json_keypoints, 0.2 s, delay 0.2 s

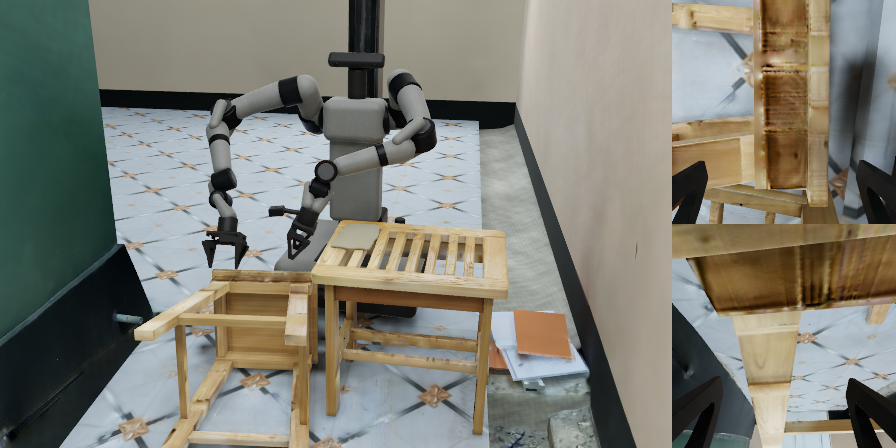R 475 -277 -245, 53 6 -85, -5 100 4, 75. L 403 -88 -212, 14 -35 -93, -98 -16 -8, 89. Camera 2079 452 510, -91 -23 -34, -24 97 0
{"right": {"points": [411.9, -283.7, -143.4, 477.7, -324.1, -246.8, 473.1, -229.4, -243.1]}, "left": {"points": [386.6, -46.3, -100.8, 349.3, -96.9, -216.7, 456.9, -79.0, -207.5]}}

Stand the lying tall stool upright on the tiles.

{"right": {"points": [411.9, -283.9, -143.4, 477.8, -324.5, -246.8, 473.0, -229.0, -243.1]}, "left": {"points": [386.6, -55.5, -124.1, 348.8, -105.4, -240.3, 457.0, -88.2, -230.8]}}
